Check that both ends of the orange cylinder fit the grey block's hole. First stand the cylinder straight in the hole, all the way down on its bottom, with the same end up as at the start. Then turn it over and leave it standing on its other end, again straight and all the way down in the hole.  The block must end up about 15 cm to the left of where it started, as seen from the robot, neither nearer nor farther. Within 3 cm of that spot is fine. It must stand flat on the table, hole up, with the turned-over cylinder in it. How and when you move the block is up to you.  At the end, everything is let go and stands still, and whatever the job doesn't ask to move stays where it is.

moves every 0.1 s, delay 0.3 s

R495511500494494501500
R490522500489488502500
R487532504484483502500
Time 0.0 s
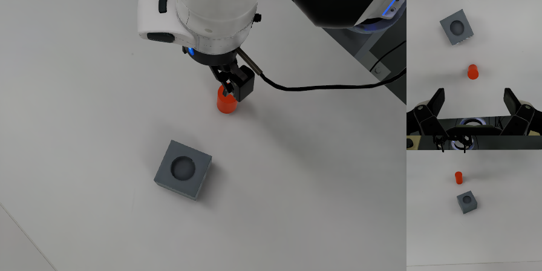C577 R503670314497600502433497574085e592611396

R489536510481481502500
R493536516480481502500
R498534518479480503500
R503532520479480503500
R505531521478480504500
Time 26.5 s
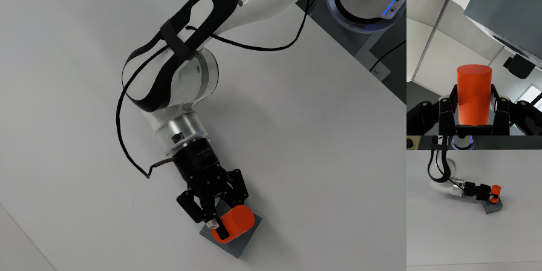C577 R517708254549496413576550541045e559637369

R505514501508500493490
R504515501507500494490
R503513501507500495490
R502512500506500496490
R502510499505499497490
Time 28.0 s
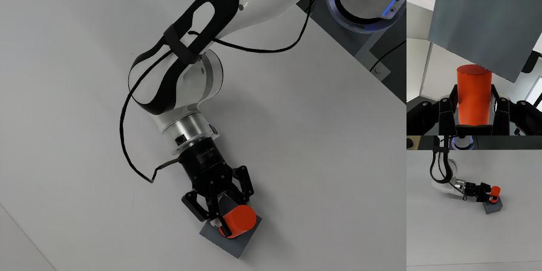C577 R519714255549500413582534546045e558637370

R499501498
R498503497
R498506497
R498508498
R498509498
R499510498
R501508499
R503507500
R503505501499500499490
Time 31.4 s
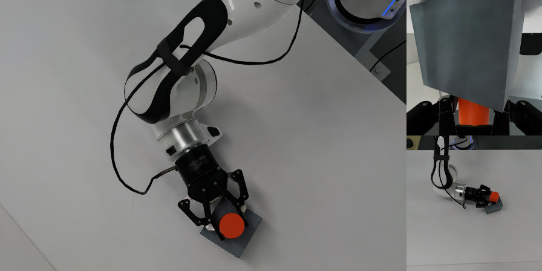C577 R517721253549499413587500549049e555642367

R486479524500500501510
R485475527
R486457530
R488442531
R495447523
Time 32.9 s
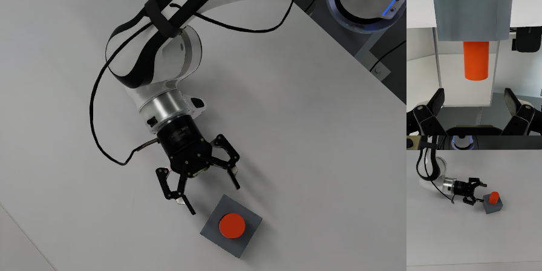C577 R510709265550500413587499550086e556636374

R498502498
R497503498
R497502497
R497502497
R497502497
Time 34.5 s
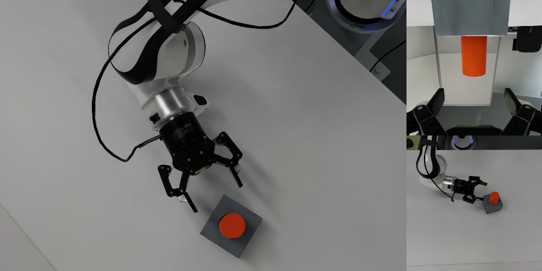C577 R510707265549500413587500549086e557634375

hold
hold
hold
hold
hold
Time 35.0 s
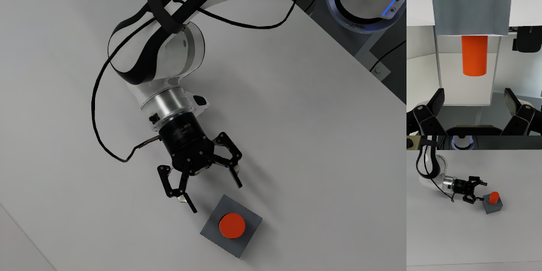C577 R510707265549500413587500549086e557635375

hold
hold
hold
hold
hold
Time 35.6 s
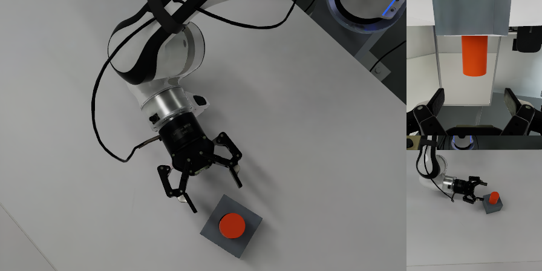C577 R510707265549500413587500549086e557635375

done
